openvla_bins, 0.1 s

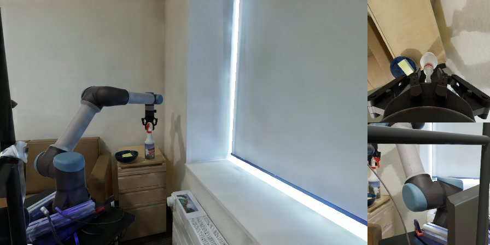R -288 51 1543, -2 99 13, 100 2 -3, 48. Camera 530, 1 -99 -14

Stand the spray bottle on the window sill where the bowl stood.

128 129 128 128 127 128 24
